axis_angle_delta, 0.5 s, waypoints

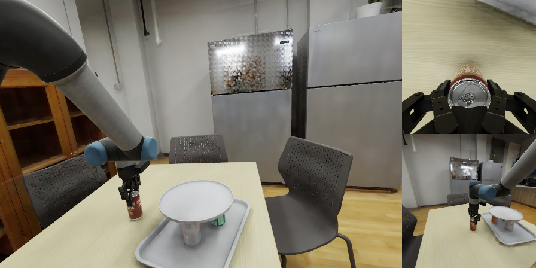R 591 182 86, 0 0 -100, -98 -18 0, 54. Camera -14 -339 507, 92 30 -23, 29 -95 -10

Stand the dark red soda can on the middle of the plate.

position: 0.1 0.0 1.1; gripper: 1.4
